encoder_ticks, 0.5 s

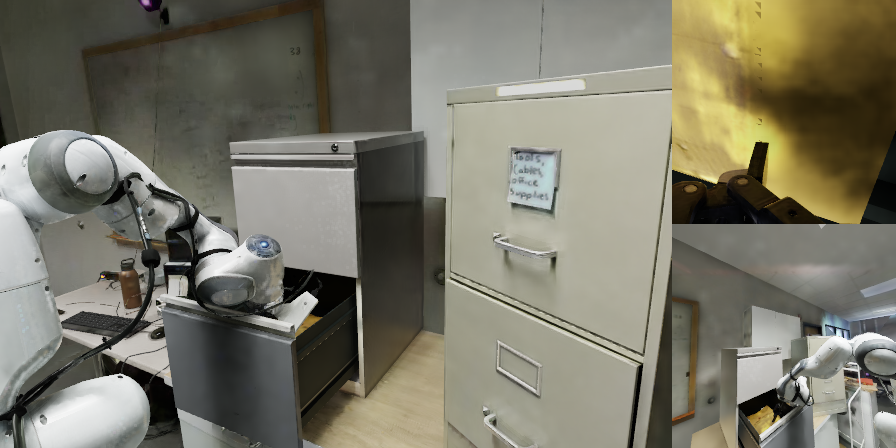R joints 78 14 -63 -135 65 149 -134, 551 166 192, 29 37 -88, -94 -5 -33, 87. Camera -174 -560 735, 81 54 -23, 55 -83 -5
2930,2204,1328,515,2790,3744,519,87

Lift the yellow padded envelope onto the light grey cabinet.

2860,2285,1393,543,2881,3709,453,87
